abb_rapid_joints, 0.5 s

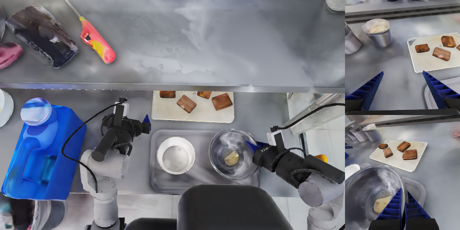R joints 8 -26 -21 -138 -64 78 -103, 344 -217 103, 65 50 -58, 47 -86 -22, 8. L joints -8 8 6 -137 15 83 92, 439 213 116, 80 -14 -58, -16 -99 1, 103. Camera 119 57 957, 35 1 -94, 2 -100 0
T_ROB_R: MoveAbsJ [8.3,-26.1,-20.6,-138.2,-63.8,77.5,-102.7], vmax, fine, tool0;
T_ROB_R: g_MoveTo 8.4;
T_ROB_L: MoveAbsJ [-7.8,8.4,6.3,-137.2,14.8,83.2,92.2], vmax, fine, tool0;
T_ROB_L: g_MoveTo 103.4;

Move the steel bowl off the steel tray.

T_ROB_R: MoveAbsJ [-1.3,-20.4,-18.2,-134.3,-39.2,76.7,-84.9], vmax, fine, tool0;
T_ROB_R: g_MoveTo 0.0;
